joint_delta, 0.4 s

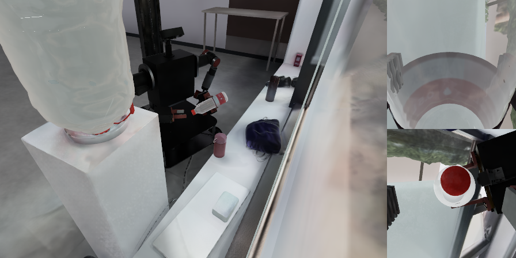R joints 107 -107 -55 -126 69 109 116, 320 -146 601, 49 87 -8, -86 47 -20, 70. L joints -75 -102 146 -106 146 26 -7, 394 19 645, 79 -36 50, 56 10 -82, 61. Camera 1113 -736 1239, -61 51 -60, 64 76 0

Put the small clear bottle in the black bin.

R490497502492513505504499 L500500500500500500500485
